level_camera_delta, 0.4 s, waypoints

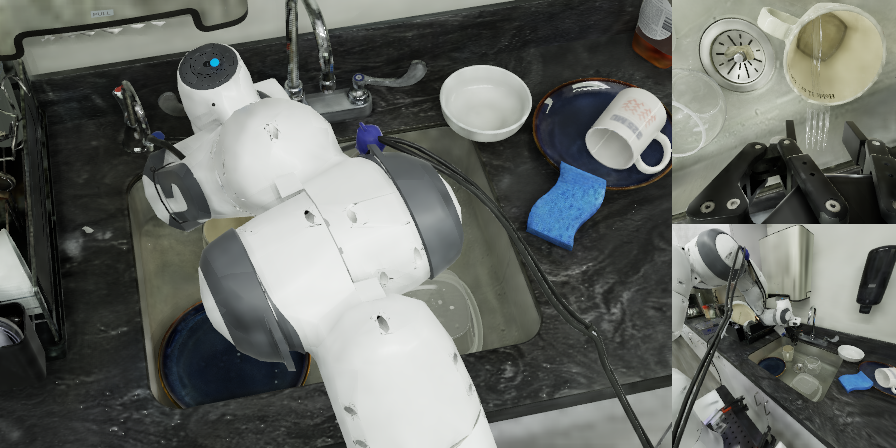R -124 1154 885, 7 97 24, -96 0 27, 46. Camera 1165, 0 82 58, 100 0 0

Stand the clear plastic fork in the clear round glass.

R501532511502515502499
